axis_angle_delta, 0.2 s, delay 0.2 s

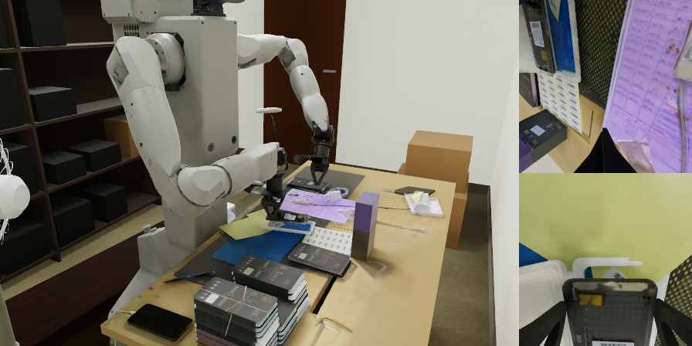R 270 111 58, 0 0 -100, -31 95 0, 70. L 324 332 113, 19 -59 -79, -25 74 -62, 0. Camera 958 -983 679, -53 77 -34, 82 57 0

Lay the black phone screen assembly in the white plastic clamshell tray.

right position: 0.5 1.1 -1.0; rotation: 0.72 -0.31 -0.62 0.5; gripper: 6.3
left position: 0.0 0.0 0.0; rotation: 0.79 -0.52 0.34 0.1
